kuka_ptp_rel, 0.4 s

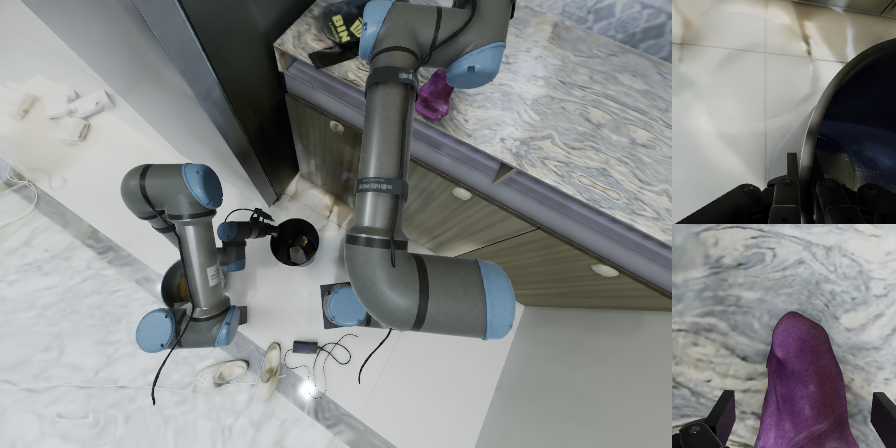R joints -102 -95 -68 -81 78 23, 559 -591 966, 37 -29 -88, -63 -78 -1, 88. L joints -95 -147 -140 35 63 26, 383 -12 282, 23 -48 -85, -62 -74 25, 8. Camera 26 -224 1426, 29 -6 -95, -12 -99 3

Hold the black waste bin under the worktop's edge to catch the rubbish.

L: PTP_REL {A1 -0.06, A2 -0.31, A3 0.21, A4 0.18, A5 0.02, A6 -0.07}
L: GRIP(0.0)
